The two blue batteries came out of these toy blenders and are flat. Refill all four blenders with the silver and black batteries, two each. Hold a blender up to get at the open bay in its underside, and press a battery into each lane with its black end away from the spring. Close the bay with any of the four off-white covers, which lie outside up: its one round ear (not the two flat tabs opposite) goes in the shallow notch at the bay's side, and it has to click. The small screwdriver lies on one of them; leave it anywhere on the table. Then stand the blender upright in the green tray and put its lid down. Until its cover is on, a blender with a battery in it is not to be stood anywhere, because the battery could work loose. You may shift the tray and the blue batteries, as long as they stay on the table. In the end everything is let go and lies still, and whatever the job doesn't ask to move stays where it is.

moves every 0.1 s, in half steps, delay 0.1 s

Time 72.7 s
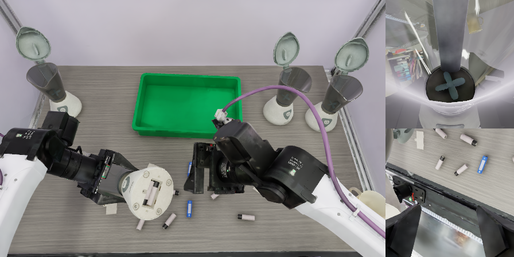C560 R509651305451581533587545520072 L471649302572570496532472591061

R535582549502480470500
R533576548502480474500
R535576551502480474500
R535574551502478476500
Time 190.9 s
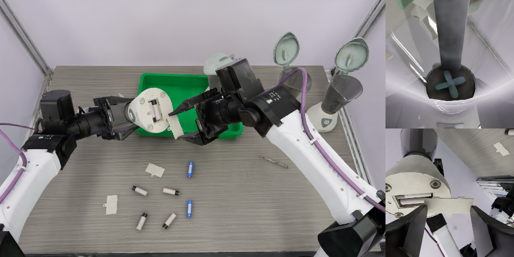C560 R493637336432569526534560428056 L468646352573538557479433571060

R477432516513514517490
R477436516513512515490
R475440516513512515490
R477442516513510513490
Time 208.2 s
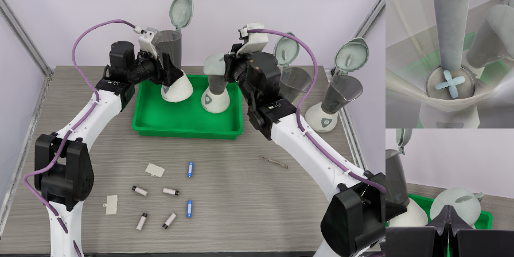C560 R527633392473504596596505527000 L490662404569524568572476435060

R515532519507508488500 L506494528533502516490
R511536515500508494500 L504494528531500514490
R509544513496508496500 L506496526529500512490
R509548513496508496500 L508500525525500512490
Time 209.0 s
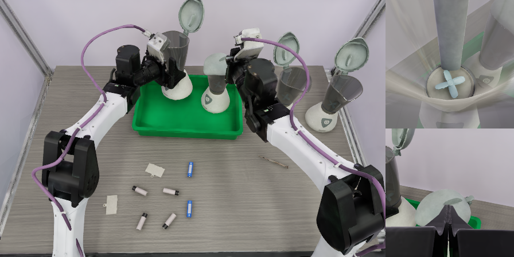C560 R528638395476503597597499524000 L491665408570520568571492430060

R502492498 L503496512514498507490
R500492498 L503500510512496507490
R500494498 L503502510510496507490
R500494498 L503502510508496505490
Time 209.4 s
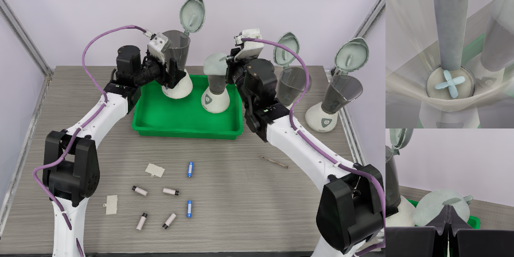C560 R529637395477503597597499523000 L491664408570519569571495430060

R500494498 L501502508508498505490
R498494498 L499504508506498502490
R498496498 L498502506
R498496498 L498500504
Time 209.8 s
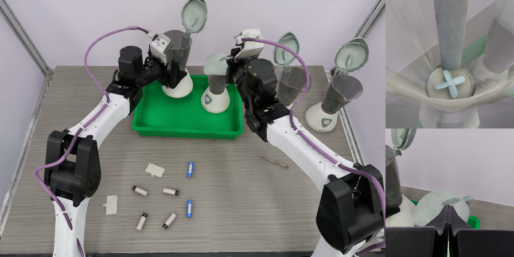C560 R529637395477503597597499523000 L492665409569518570571499430060

R498496498
R498496498
R498496498
R498496498
R498496498
R498496498
R498496498
R498496498
R498496498
R498496498
R500496498
R500496498
hold
R500496498
hold
L500512498
L500522498
L500532498
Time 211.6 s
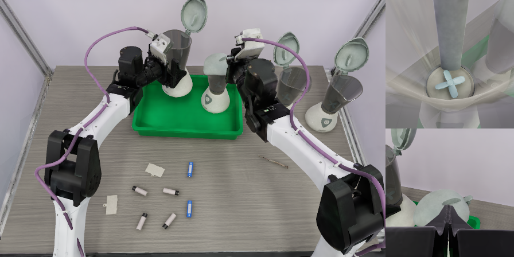C560 R529637395477503597597499523000 L492665410569517571572499430060

L500538498
L500552500
L500566502
L500572502
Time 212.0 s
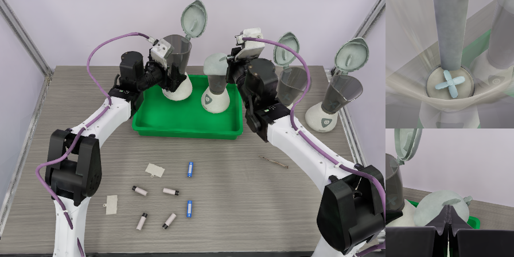C560 R529636395477502597597499523000 L492671409569518570572499430060

L500572502
L500556502
L500536502
R505498516502502500500 L500520502
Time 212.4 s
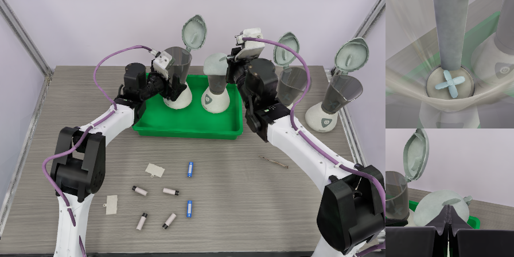C560 R529637395477503597597499523000 L492683409569520570572498430060

R508492533506504502500 L500512504
R516486559510506503500 L500512502
R524480586514508505500 L500518502
R520488582512506505500 L498518500
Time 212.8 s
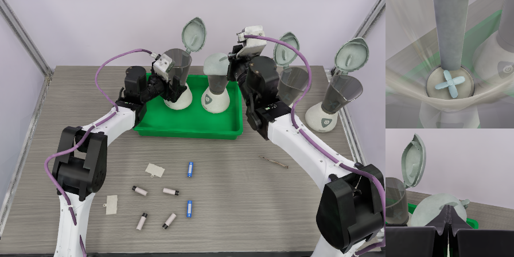C560 R531634399479499598598500521000 L492683409569518571572499430060

R531492578512506503500 L498518500
R537484571512506503500 L498514498
R534470565516506505500 L498510500
R498492554508502503500 L498508500498500500530
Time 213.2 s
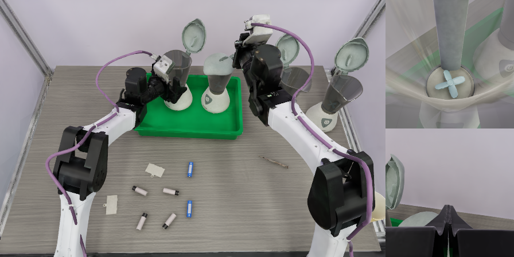C560 R537632409484495599599501516000 L492684409569518571572499430060

R455522539500496500500 L500508500498500500530
R442536530496492498500 L500506498498500500528
R418552524490490495500 L489512487494500502500
R410558524486490495500 L480512477490500501500
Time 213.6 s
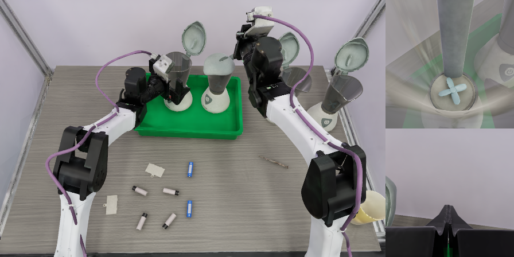C560 R534633413483495598599501517000 L492682410569514571572501430089

R422548525488492495500 L478514472490500503500
R428548533490492495500 L469496456490502501500
R441550538490496495500 L455464455
R453544543492498495500 L449454454
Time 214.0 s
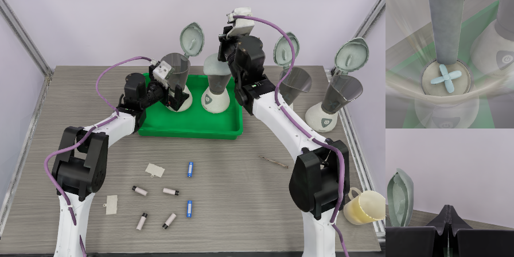C560 R523636416478498597597500522000 L490687404570518569571498429089

R463542538492500495500 L451450462
R472540530492500495500 L460460467
R478532525494500498500 L470478466
R482528523 L476488468494500504500
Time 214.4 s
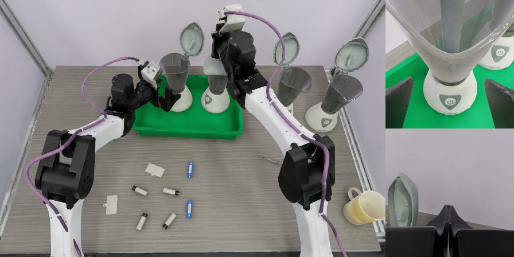C560 R520638420477500597597500523000 L483680400569515570571499430089

R482528521 L478492472494500504500
R482530521 L478490474494500504500
R483530519 L478488476
R483532519 L475488478
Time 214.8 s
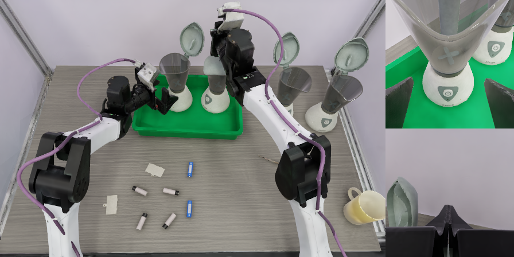C560 R519638422477501597597500523000 L482680398570516570571499430089

R483530519 L477488478
R485528517 L481492481
R485528513 L487496483
R487526511 L489498485
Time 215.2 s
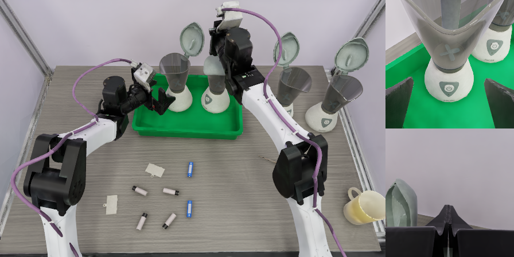C560 R519639423477501597597500523000 L480678396570515570571499430089

R487524509 L491500487
R487524509 L491500487
R490520503 L491500489
R494506502 L492502493
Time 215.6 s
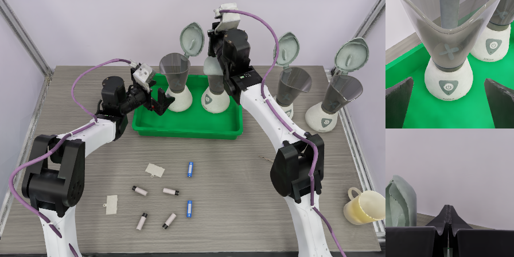C560 R517643424477503597597500523000 L479677396570516570571500430089

R500494500 L494510496
R504486500 L498516496
R504490500 L500514498
R504494500 L502510500
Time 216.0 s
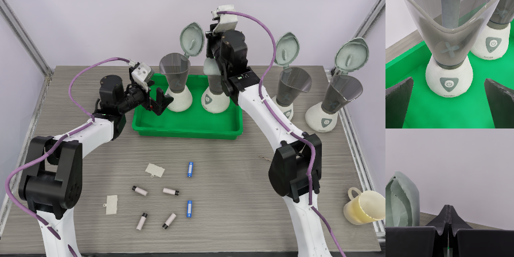C560 R517643424477503597597500523000 L478677395569518570571499430089

R504494500 L502506500
R504494500 L502504500
R504494500 L502504500
R502494500
R502496500
R502496500
R502496500
R502496500
R502496500
R502496500
R502496500
R502496500
R500496500
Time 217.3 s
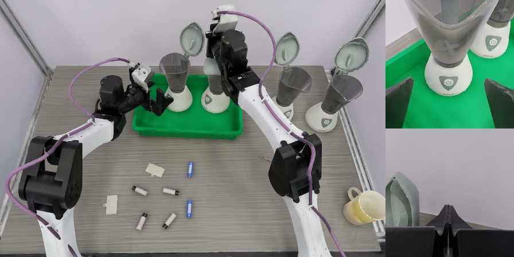C560 R517643424477503597597500523000 L478678395569518570571498430089

R500496500
hold
R500496500 L500504502
R500496500 L500504500
R493496491 L491494485
R483496483 L484484471496500502500
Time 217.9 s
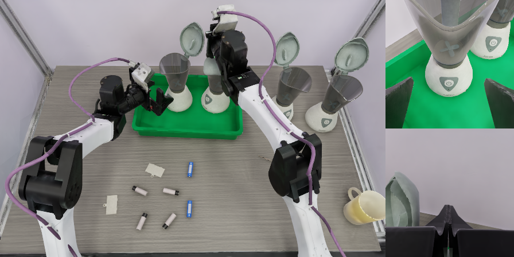C560 R517643424477502597597500523000 L478678395569518570571499430089

R472496470 L490488441487498507460
R461498459 L499474424481498513460
R459494457 L503460432487498513460
R457480453 L509472432483496517477
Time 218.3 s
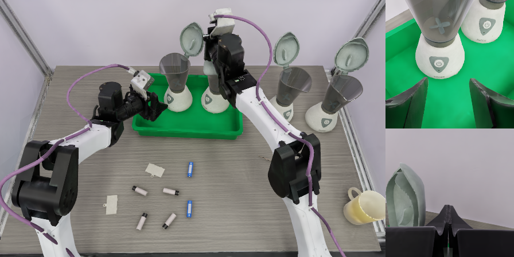C560 R513646421477504597597499523000 L477679386568527568572494430047

R463472453 L521504423476498522481
R473476458 L519528427472498522491
R471480458 L518532419470496526500
R467484458 L510526416470494526500
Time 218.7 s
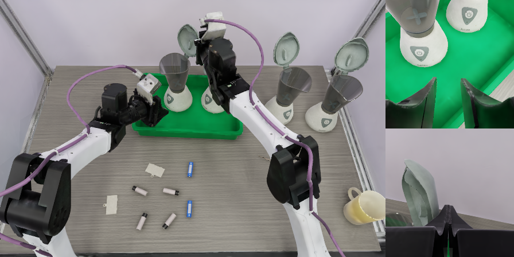C560 R508643417477502597597499523000 L481681376566539564571493430028

R473490462 L503516424476494524500
R474490466 L504508418476496524500
R480490469 L502506414476494526500
R490490475 L498508420476494526500
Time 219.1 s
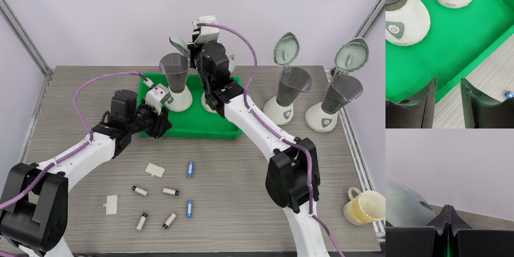C560 R504643413477502597597499523000 L484684365561552559573492432028

R502482468498502498514 L498506412476494528500
R513472461498502498505 L494508407474494528500
R515470459 L490508415476494526500
R537468455496502498540 L490508409474494526500
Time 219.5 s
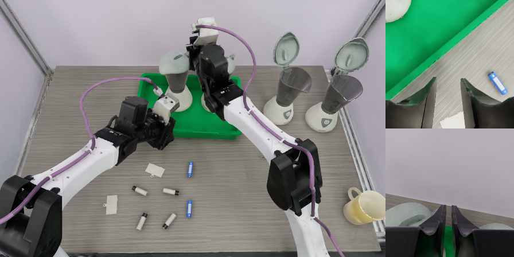C560 R505642410478503597597499522001 L486685353555565553573494432028

R557474454494504496540 L488508409472492526500
R569488455492504493540 L488508409472490526500
R581498462492504493540 L489508407472490526500
R594506469490506493540 L487506407474490526500
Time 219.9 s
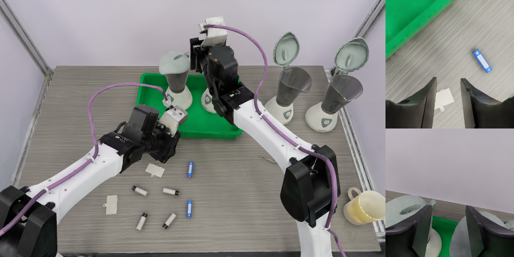C560 R512637404480504598598498521060 L487687341547576545574494433028

R594516473490506493529 L484502411476490526500
R588522470490504493507 L484502409476490528500
R582526468490500493500 L482500409476490528500
R579526465490500493500 L482500411476490528500
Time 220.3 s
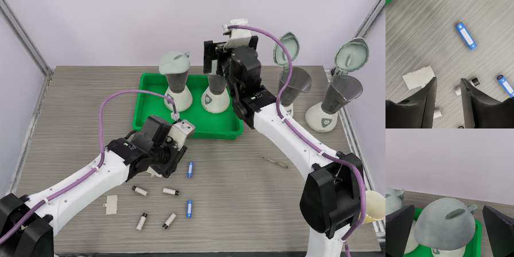C560 R528639401486509599599497515088 L488689329538585536575495434028

R581524464492500495500 L482494411476490526500
R581524462494500496500 L482490411478492527500
R577526459496500496500 L482484415478492525500
R575526459 L482482413480492527500
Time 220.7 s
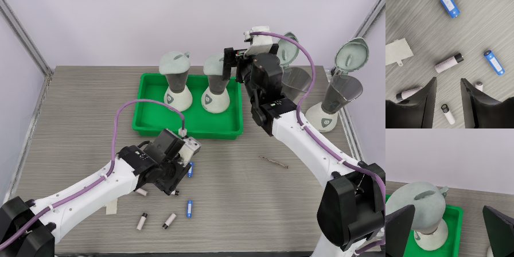C560 R542642396489513599599497511088 L488692315527593525575496434028

R575526459498500496500 L480480414480492527500
R573526459 L478480414480492527500
R573524457502500496500 L474492418480492527500
R573522453504500496500 L472504420482492527500
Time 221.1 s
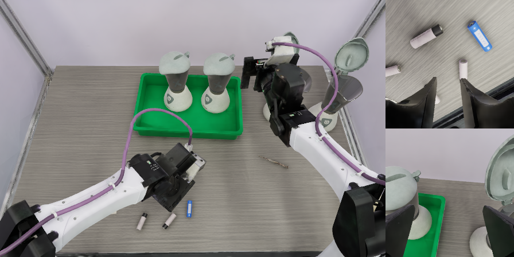C560 R555645391493513599600497508088 L487693303517597515575497434028

R569522453506500494500 L471512424484494527500
R571516453508502495500 L470510444486494521500
R571512453510502495500 L467508462491494519500
R569510453510504495500 L467502480493492516500
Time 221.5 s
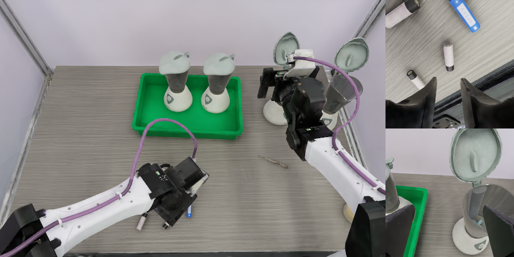C560 R568647384497510599600496503088 L487694295512599510575498434028

R571510453510504495500 L473500484495494514500
R570512451510504495500 L473500488495494514500
R569516453510504495500 L473500488497496514500
R569526453508506495500 L475500490497496512500
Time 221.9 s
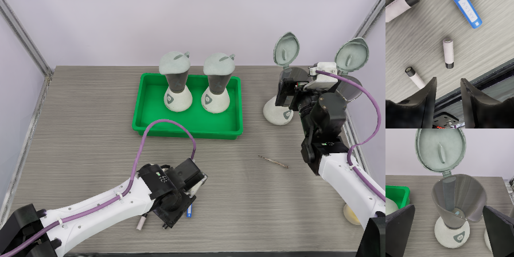C560 R581647377503504600600495497088 L486694294509599509577499436028

R567530455508506495500 L482498493497498508500
R565536456506506494500 L490498495
R563546458504504494500 L496500498
R561552462504504496500
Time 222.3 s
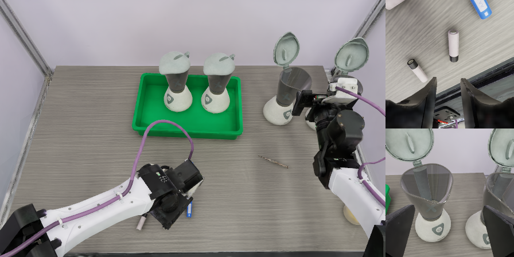C560 R594651371511500599599495489088 L483694293505600508577501437028

R557558466502502496500
R550568469500502498500
R546578475496500500500
R544594479492498501500
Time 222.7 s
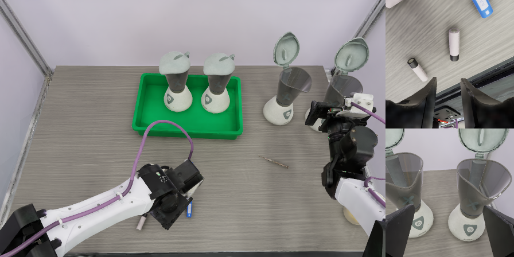C560 R604656367516497599599495484088 L483694293505600508577501437028

R541608485488498505500
R537606487487498507500
R529596490489496509500
R517578491491496507500
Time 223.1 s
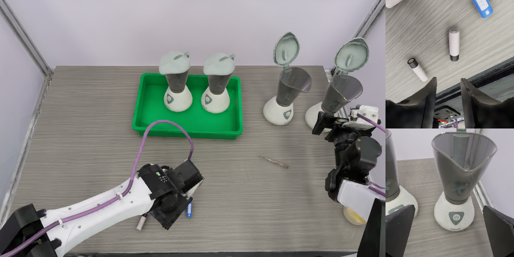C560 R613669365519502598598496481088 L483694293505600508577501437028

R508564501491494507500
R501556508494494506500
R501554512492494505500
R505548514494496506500
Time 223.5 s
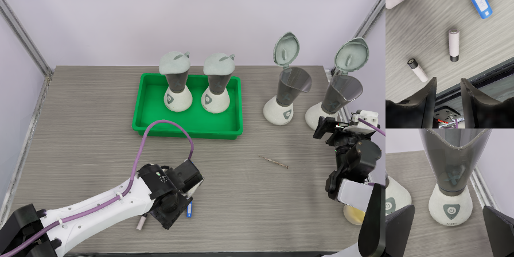C560 R615676366519504598598498482088 L483694293505600508577501437028

R507534515496496506500
R507520517
R505518516
R505522514498496504500
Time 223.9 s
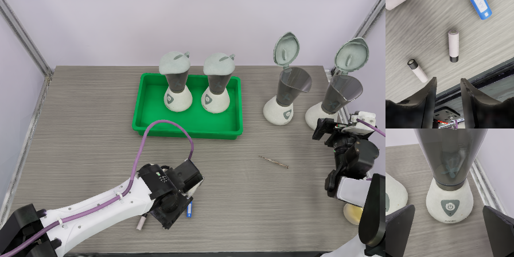C560 R617679368519505598598499481088 L484694293506600508577501437028

R503526514496496504500
R503522510496498504500
R499518508
R498516504
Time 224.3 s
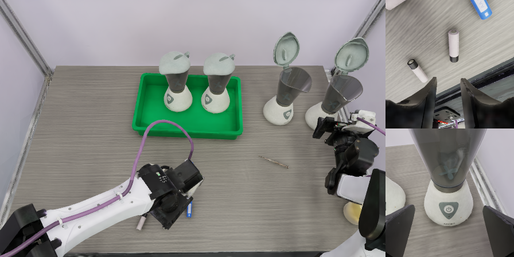C560 R617680369519506598598499481088 L484694293506600508577501437028

R498516504
R498516504
R498516504
R498516502
R496512502
R498504500
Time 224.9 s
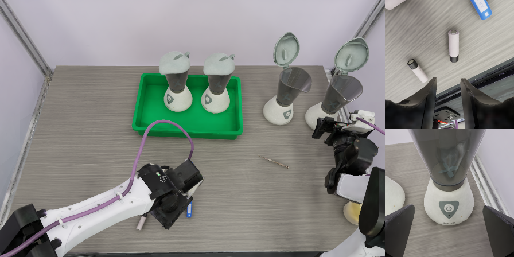C560 R617682369518507598598500482088 L484694293506600508577501437028

hold
hold
hold
hold
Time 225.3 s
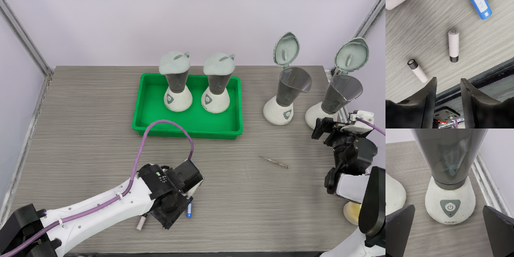C560 R617682370517508598598500483088 L484694293506600508577501437028

hold
R508504529 L502526494500496502500
R514508555500498498500 L505552490500492502500
R514510557 L505556488500492502500
R510518553 L508550495500494500500
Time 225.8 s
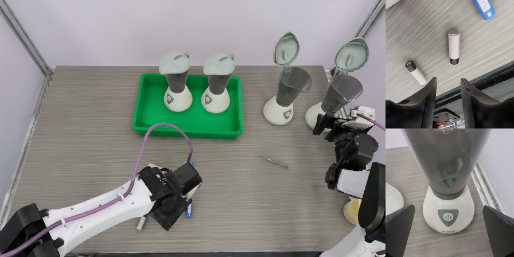C560 R620681376517505598598500483088 L482699292504600507578501438028

R503520542494498502500 L514536503502494498500
R503518544494500502500 L515526509504496496500
R499522540492500501500 L512524507
R492526524492500501500 L508518505
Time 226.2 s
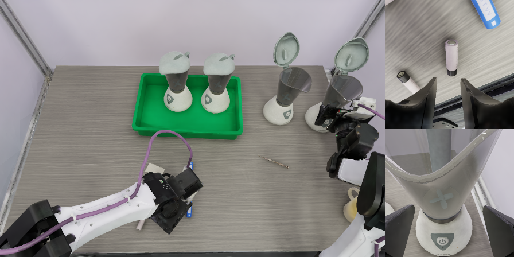C560 R622681383517503598598500483088 L484703292505600508579501438028

R489526519492498501500 L506516502
R491526517492500501500 L504514502
R493522520492500501500 L504514500
R492520522492500501500 L502514500
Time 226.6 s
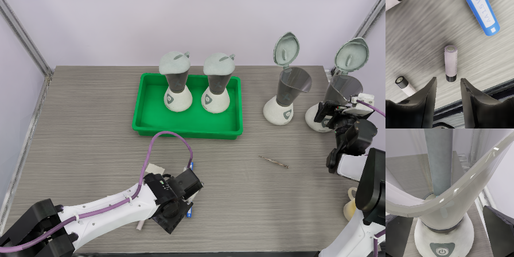C560 R622682386517504599599500483088 L484705292506599508579500438028

R493522520492500501500 L502512500
R493522520492500501500 L502512500
R493524514492500501500 L502512500
R491524507492500501500 L502510500
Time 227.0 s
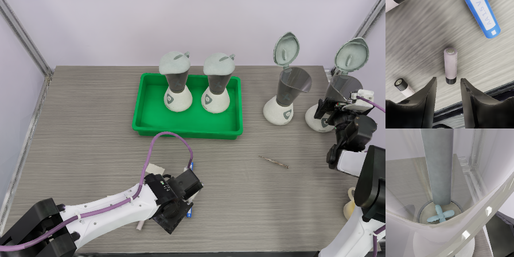C560 R623682389516504599599500484088 L484705292506599508579500438028

R490522503492500501500 L500510500
R490522503492500501500 L500508500
R490520503492500501500 L500508498
R490520503494502502500 L500506498
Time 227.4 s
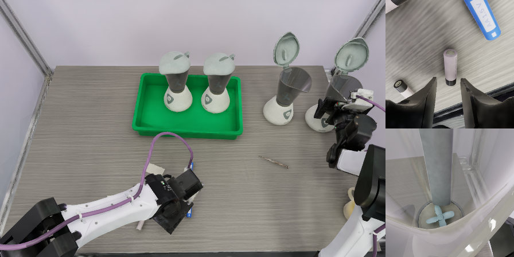C560 R623682389516505599599500484088 L484706292506600508579500439028

R490518501494502502500 L500504500
R494514500
R502508498
R506502498
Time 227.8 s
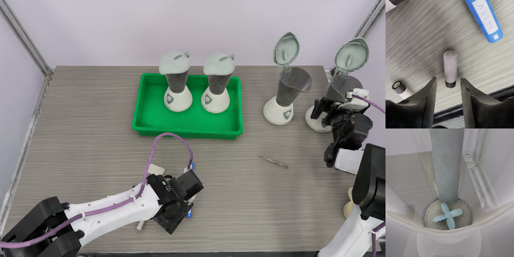C560 R621684390516507598599500484088 L484707292505600508580501439028

R504500498
hold
hold
hold
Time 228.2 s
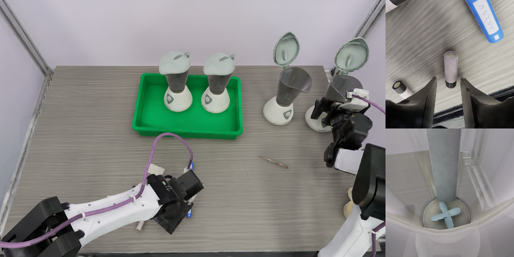C560 R621684390517508598599500483088 L484707292505600508580501439028

hold
R500498498500498500460 L500498500500500500472
R500500498500500500460 L502498500500500500472
R500498498500498500460 L500500500500500500482
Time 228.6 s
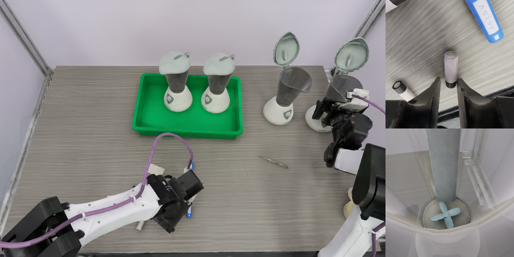C560 R621684390517508598599500483063 L484707292505600508580501439013

R502500498500500500460 L500500500500500500487
R500498498500498500460 L500498500500500500487
R500500500500498500460 L500500500500500500487
R498486500 L500492500
